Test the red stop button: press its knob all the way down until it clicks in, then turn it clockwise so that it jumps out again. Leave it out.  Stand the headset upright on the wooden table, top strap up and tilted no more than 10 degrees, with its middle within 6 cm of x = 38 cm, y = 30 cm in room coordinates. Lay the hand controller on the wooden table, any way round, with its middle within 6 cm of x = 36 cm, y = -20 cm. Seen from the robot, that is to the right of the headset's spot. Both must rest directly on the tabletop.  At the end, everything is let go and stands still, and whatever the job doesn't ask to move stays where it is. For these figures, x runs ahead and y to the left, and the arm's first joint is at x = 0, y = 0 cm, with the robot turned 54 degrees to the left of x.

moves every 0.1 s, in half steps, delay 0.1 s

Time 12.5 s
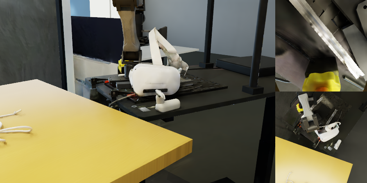C517 R489565595501600499467500405037

R502496499
R502496499
R502496499
R500496500
hold
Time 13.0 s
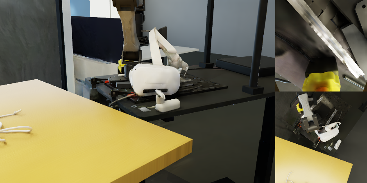C517 R489565595501600499466500406037

hold
hold
hold
hold
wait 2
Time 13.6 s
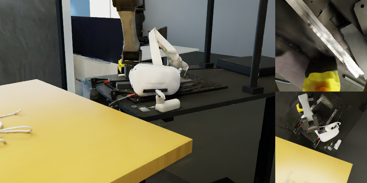C517 R489564595501600499466499406037

hold
hold
hold
R502496504
R502496504
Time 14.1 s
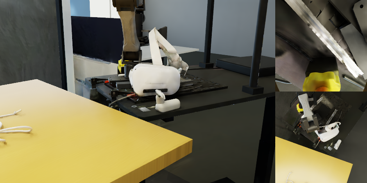C517 R489564594501600499466499406037

R502496504501460502490
R500496504503418501490
R499496503503384501490
R500496500503368501490
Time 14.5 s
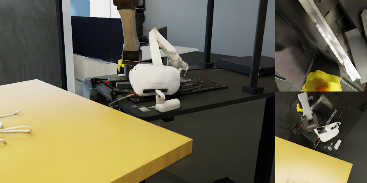C517 R490564595501600497493498400037

R502496499503368501490
R501496497503374501490
R502498499504410503490
R503498501505446502490
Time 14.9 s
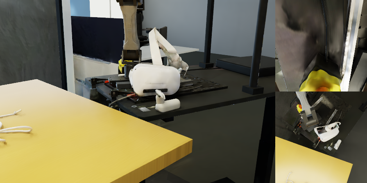C517 R490564594501600497549497413037

R502496504505472502519
R500496504504484500519
R499496507504490500515
R498498505503492501500
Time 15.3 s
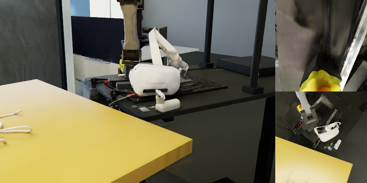C517 R490564594502600498558498419056

R498500505
R497500504
hold
R498480501501502502518
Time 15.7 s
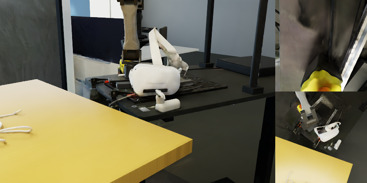C517 R490564595502600499560498420056

R498460501503502501518
R497430504506504504507
R496412502511506504500
R495402504516508506500
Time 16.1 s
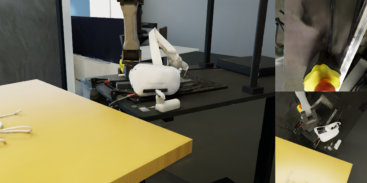C517 R490554595501600501560500420074

R495404504517508507500
R497440504512508506500
R498474501504506505500
R497496495499506503500
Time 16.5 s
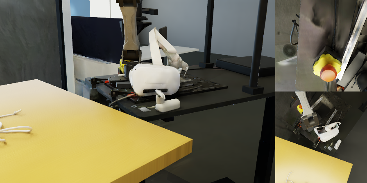C517 R489542596500600509559508419074

R498500492497506504500
R499500494497506504500
R499500494497506504500
R497500495
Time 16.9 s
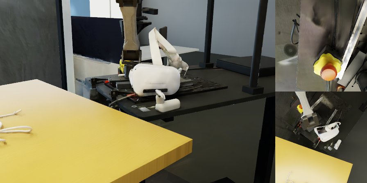C517 R489542596499600508558508419074

R498500496
hold
hold
hold
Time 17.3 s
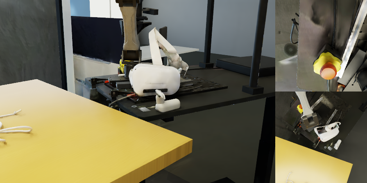C517 R489542596498600508557508418074

hold
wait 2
R523510489498504496500
R547518477497508495500
R564522462496508491500
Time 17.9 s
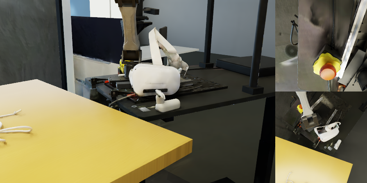C517 R492542595499600509552509415074

R572526452493506490500
R570526453493502490500
R572520447490500489500
R572516443489500487500
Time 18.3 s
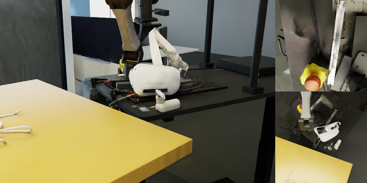C517 R503544589502600508542507409074

R575512439489500487500
R571506435488498488500
R569500431486498489500
R567496432486498489500
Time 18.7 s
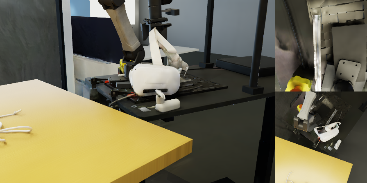C517 R515544580508600505533502406074

R565488428486498489500
R565478428486498489500
R565474428488498488500
R559472425486498489500
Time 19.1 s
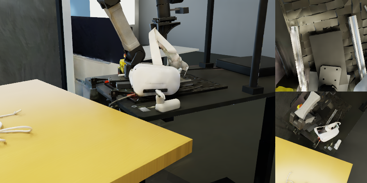C517 R524541569513599500524497403074

R555474420485498492500
R552474419486500494500
R546474416485500496500
R543476415485500496500
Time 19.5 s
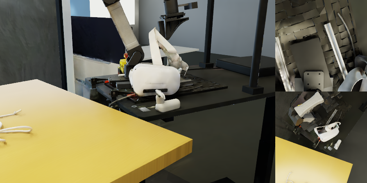C517 R531538556516599494516492402074

R540476414485500496500
R536480409488500497500
R532482406488502497500
R527484409488502499500
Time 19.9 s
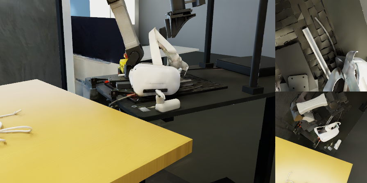C517 R536535542517598489507487401074

R520488437491496500500
R517492443491494500500
R514494446493496499500
R515494444493498499500
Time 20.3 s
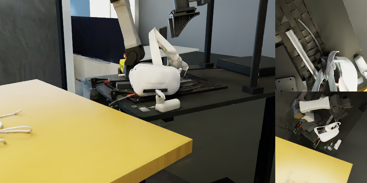C517 R537533533516598486504485401074

R515496453495498498500
R514496464496496500500
R512498470
R513498472496496500500
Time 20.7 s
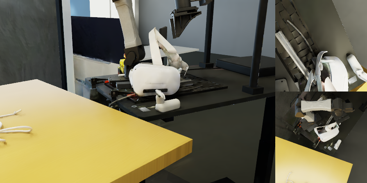C517 R537533527516597484501483401074

R511498472
R511498472497498499500
R511498472
R514498473496498497500
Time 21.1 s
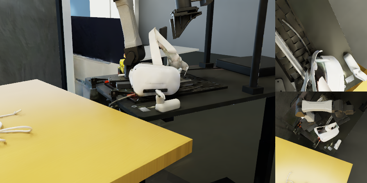C517 R537533524515597483500483402074

R515498480
R514498487
R513498489
R514498491
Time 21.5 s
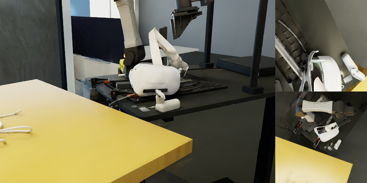C517 R537533523516597482499482402074

R514498491
R514498491
R510498493
R505500496
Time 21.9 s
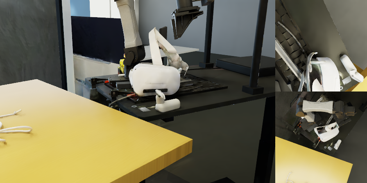C517 R538533522517597482500482402074

hold
hold
hold
hold
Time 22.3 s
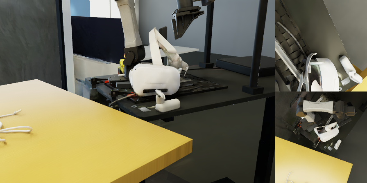C517 R538533521517597482501481402074

R478502500
R454504502501500502500
R436508505
R427512511
R431516513503494505500
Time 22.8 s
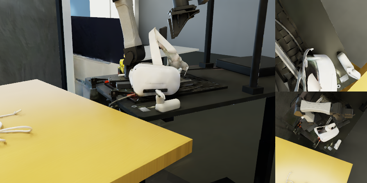C517 R532532520518596480499480402074

R443518515505494506500
R459518516505494506500
R465518515505494506500
R465518515505496506500
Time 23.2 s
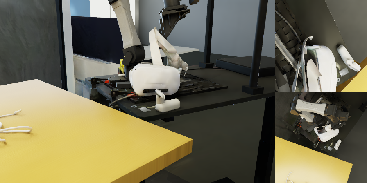C517 R526532520519596480500480402074

R462518514505498506500
R465518515505498506500
R468518516505496506500
R468518516505496506500
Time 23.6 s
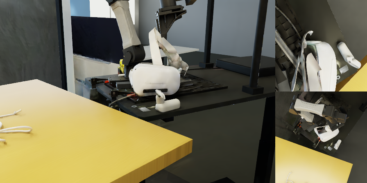C517 R522533520518596480501480402074

R469518515505498506500
R475518517505498506500
R481518516505498506500
R484516517507498505500
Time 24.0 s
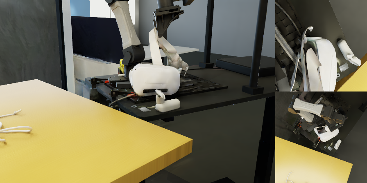C517 R520533520518596480501480402074

R485516514506498504500
R485516514504500505500
R485516516504500505500
R490512512
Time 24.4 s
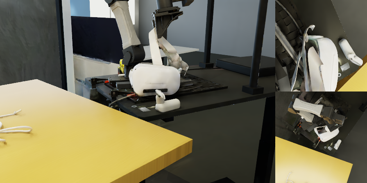C517 R519534521517597482502481402074

R495506507
R497504504
hold
hold
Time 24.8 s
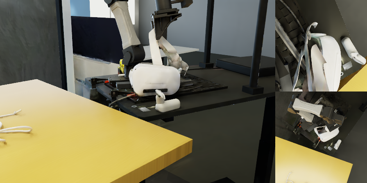C517 R518535522516597483502482402074

hold
hold
R500500500500500500460
R498500501500500500460
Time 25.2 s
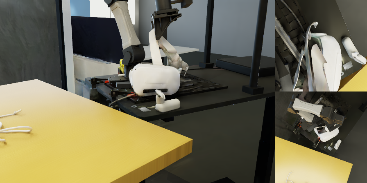C517 R518535522516597483502482402059

R500500500500500500460
R500500500500500500463
R505498496497500499467
R505498496497500499467
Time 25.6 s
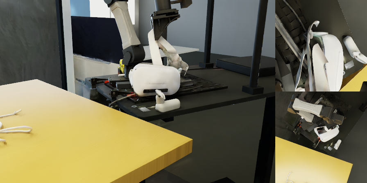C517 R518535522516597483502483401034

R503498496499500498467
R503498496
R503498496
R503498496
R503498496
R503498496
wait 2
R504486494495500498490
R504472489491500495490
R502452481485502492490
R501434475479502488490
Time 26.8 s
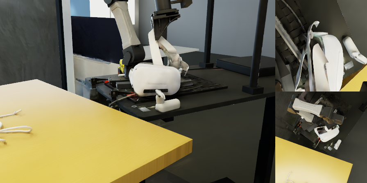C517 R519534522517597483502482402034

R493414448474506488490
R482406426471510490490
R474418410476510496490
R472436409481506502490
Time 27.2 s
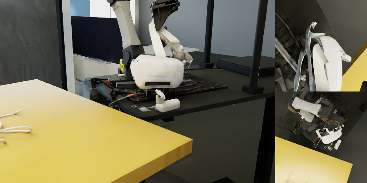C517 R518524512522594472493473404034

R472450414487504504490
R471458418489502505490
R467458418488502503490
R465458419488502503490
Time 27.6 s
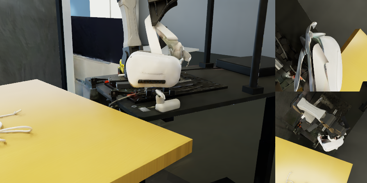C517 R513521498518594471489472405034

R461462419488502503490
R457468421490502503490
R454472423490500503490
R450476424490500503490
